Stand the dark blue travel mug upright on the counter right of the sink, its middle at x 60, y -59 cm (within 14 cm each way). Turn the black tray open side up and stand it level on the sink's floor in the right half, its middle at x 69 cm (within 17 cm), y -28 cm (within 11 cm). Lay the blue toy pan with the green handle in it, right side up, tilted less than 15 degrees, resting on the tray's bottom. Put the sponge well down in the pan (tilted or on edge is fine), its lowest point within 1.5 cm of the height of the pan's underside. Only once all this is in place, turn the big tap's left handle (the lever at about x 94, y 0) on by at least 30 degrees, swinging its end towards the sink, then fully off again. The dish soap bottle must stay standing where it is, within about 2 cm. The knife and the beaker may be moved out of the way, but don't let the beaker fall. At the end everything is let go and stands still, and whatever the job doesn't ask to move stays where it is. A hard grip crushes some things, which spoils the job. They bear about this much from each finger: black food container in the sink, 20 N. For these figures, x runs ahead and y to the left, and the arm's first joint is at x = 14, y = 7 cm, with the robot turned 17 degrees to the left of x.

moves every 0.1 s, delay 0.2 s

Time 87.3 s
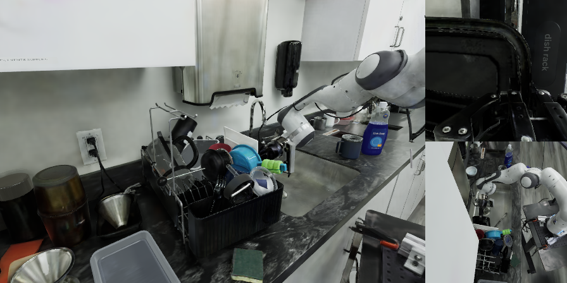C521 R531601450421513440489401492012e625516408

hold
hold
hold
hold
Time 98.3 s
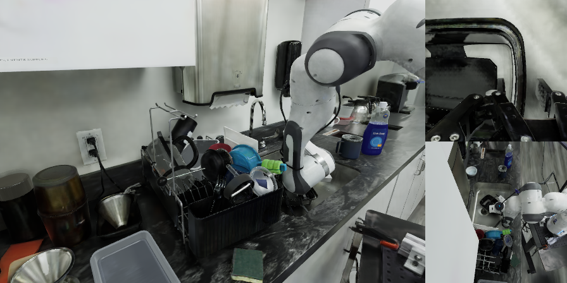C521 R594648453529592525500526403041e569496377

R502509507
R500506506
R500505504
R501504504
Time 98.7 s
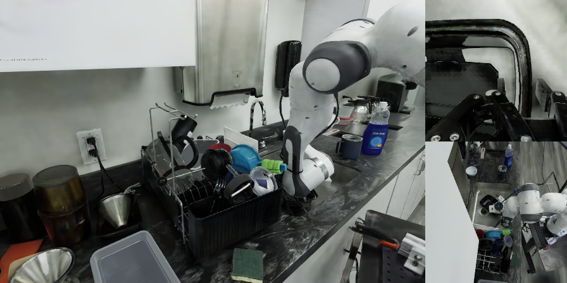C521 R595651454530592525500526403041e569499379

R501504503
R502504503
R501503503
R501502502
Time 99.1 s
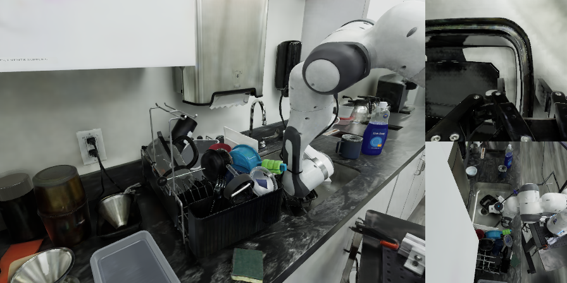C521 R595651455529592525499526404041e569500379

hold
hold
hold
hold
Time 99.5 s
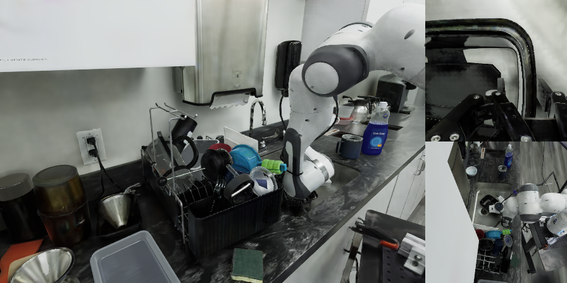C521 R595652455529592526500527404041e569501379

hold
hold
R500499499500500500472
R500499499500500500472
R500499499500500500475
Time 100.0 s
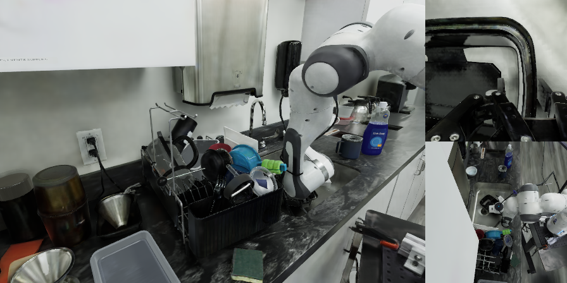C521 R595652455529592526500527404038e569501379

R500499499500500500485
hold
hold
hold
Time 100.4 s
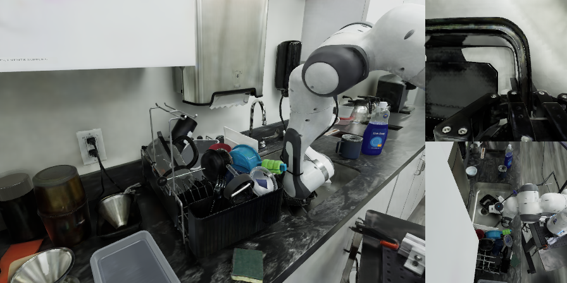C521 R595652455529592526500527404012e569501379

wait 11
R502496502500499500500
R504494504
R511491512500494500500
R519490520500489500500
R526492528499484500500
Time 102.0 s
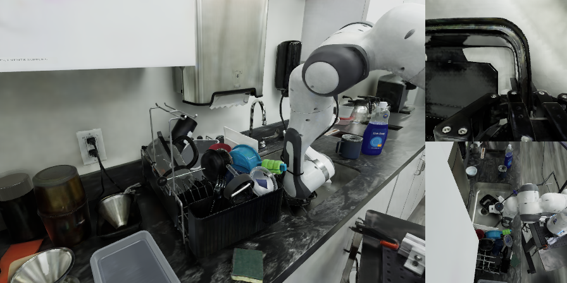C521 R595652456529592527501528404012e571500381

R531494532499482500500
R531497534499481500500
R528499534499480500500
R525501535499479500500
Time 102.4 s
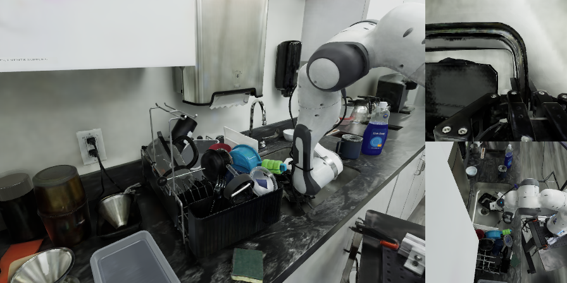C521 R604649463525592532516528405012e578499387

R523502536499479500500
R520506533499482500500
R518509530499484500500
R511511523499489500500
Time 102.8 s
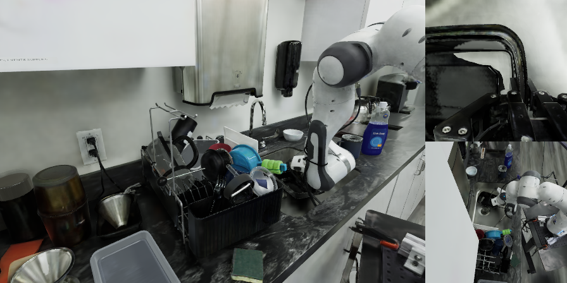C521 R612649472518592535534528410012e590499395

R506512517500492500500
R501512512500495499500
R499512508500496499500
R499512506500497499500
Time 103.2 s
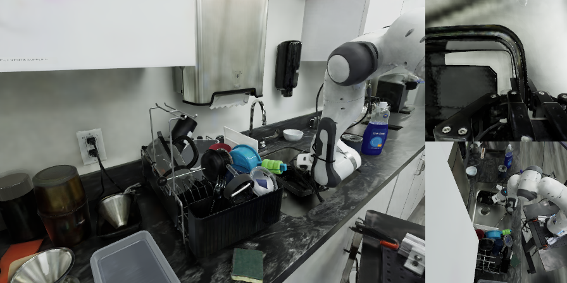C521 R616649476515592536540528413013e597499399

R500511505500497499500
R502511506
R502510506
R502509505
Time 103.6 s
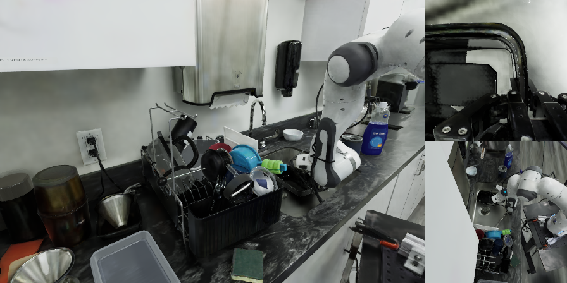C521 R615650476514592536541528413013e597500399

R502507504
R501504502
hold
hold
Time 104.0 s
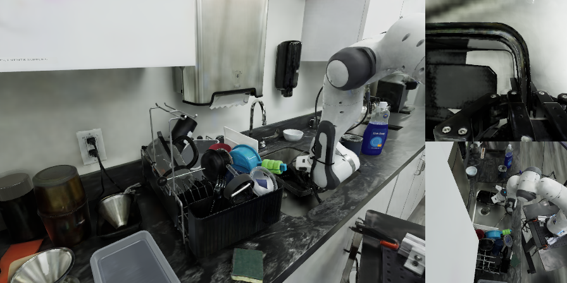C521 R615652478514592536543527414013e598502400

R499498500
R500498499
R500498499
R500498499
R500498499
R500498499
R500498499
R500498499
R500498499500501500538
R500498499500500500538
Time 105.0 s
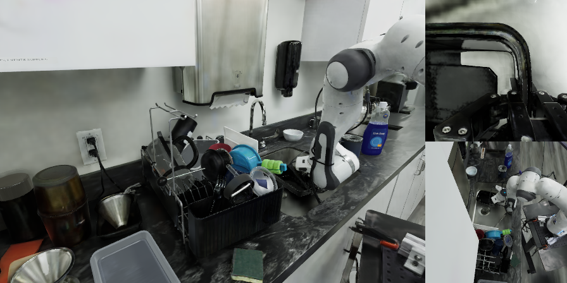C521 R615652478514592537543528414013e598503400

R500499498499500500535
R500499498499500500526
R500499498499500500516
R501499498499500500506
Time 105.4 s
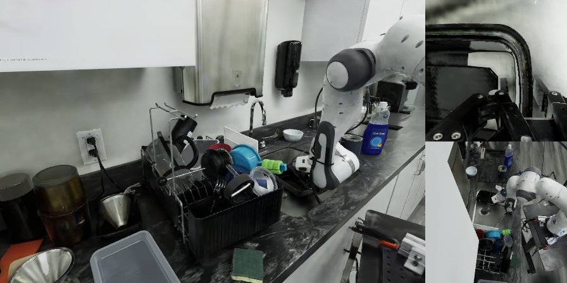C521 R615652478514592537543528414044e598503400

R501500498
R501500497
R501500497
R501500498
hold
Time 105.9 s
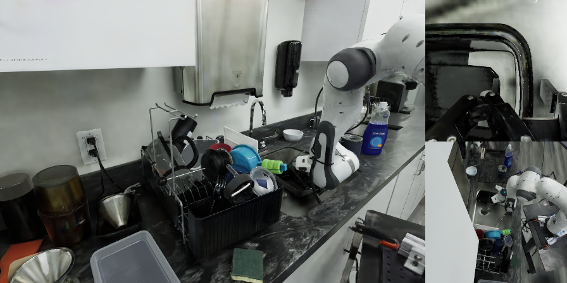C521 R615652478514592537543528414051e598503400

hold
hold
hold
hold
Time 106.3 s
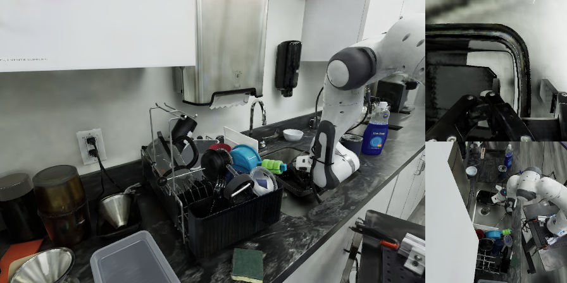C521 R615652478514592536542527414051e598502400

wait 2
R499492497
R497484494
R495467487
R492453481
R490436477494505501500
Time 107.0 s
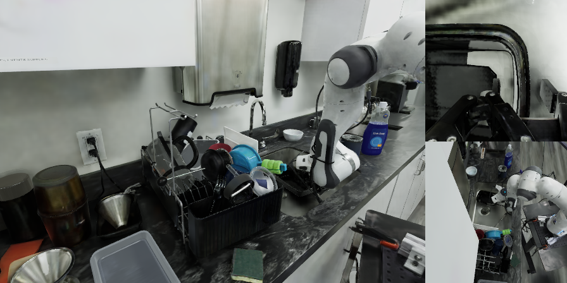C521 R615650477514592536542527414051e599498399

R490424475488510503500
R490415478480517507500
R490410481475523510500
R491412482473526512500
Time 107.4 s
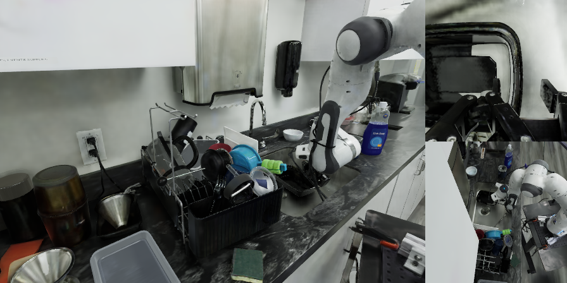C521 R612636472514595528538521410051e601485393

R492418482472528513500
R484432478471528513500
R476446474470528513500
R469458470470528513500
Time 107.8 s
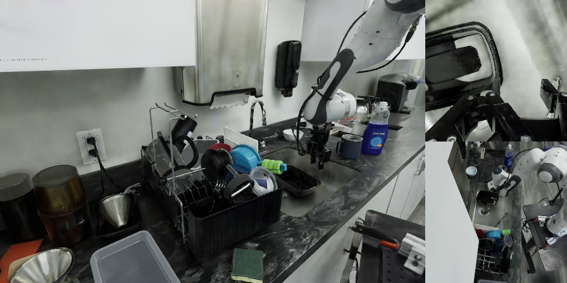C521 R610605464506600493510492401051e617464382

R466466467470529513500
R463472463470530512500
R462475460469530512500
R461476458469531511500
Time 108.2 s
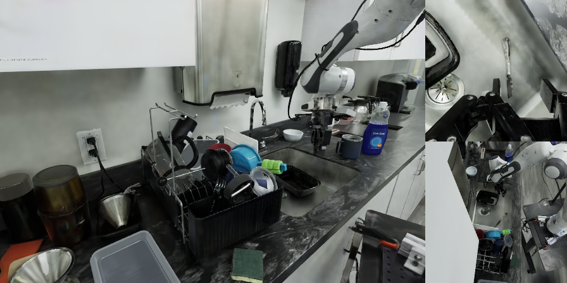C521 R603592453490593465491465407051e622460379

R460476457469531510500
R460476457469531510500
R460475456469531510500
R461476454468531509500
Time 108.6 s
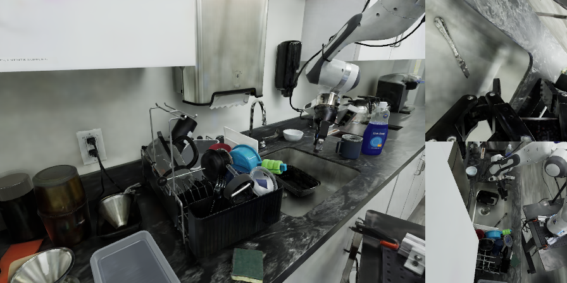C521 R591581436463572442474432432051e625460379

R462475452468531509500
R461474450467531509500
R461473449467531508500
R454478447470528507500
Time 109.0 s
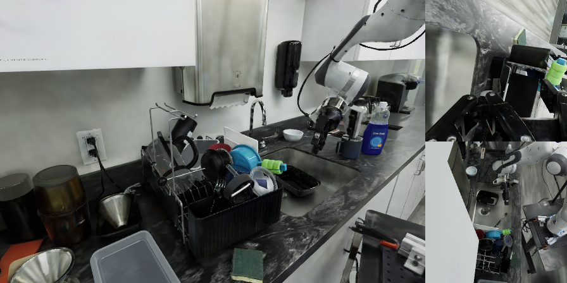C521 R580572420439545435470411465051e628459378

R448484446474525505500
R443496450481518501500
R441505454488513498500
R450512468494509495500
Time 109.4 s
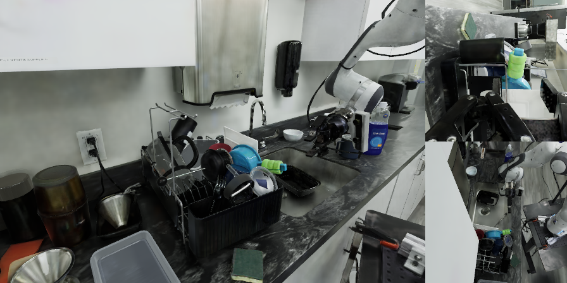C521 R566565403422520441478403497051e628456373

R460514479497506494500
R476512493498505494500
R488510504499505495500
R495509510499506495500
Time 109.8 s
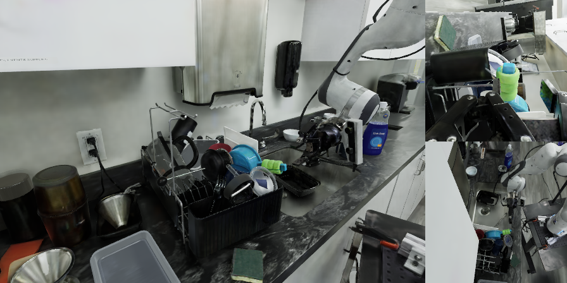C521 R554566392420517442478402502051e625453370

R497508512499506495500
R497508512499506495500
R497508512499506495500
R498507509499505496500
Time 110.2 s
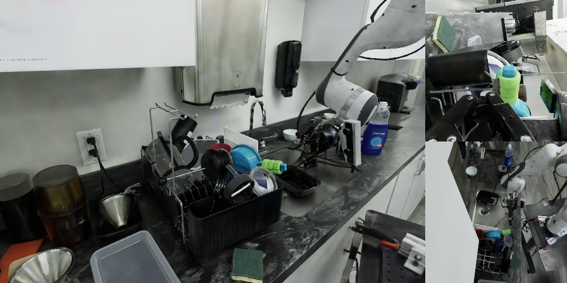C521 R552567392420517443477403502051e624453370

R499505506499503497500
R499503502
hold
hold
